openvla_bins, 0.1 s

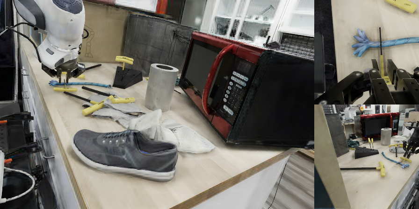R -342 -92 735, -40 44 80, 89 -2 46, 16. Camera 303, 18 -91 -38

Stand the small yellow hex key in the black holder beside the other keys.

127 130 130 128 128 128 50
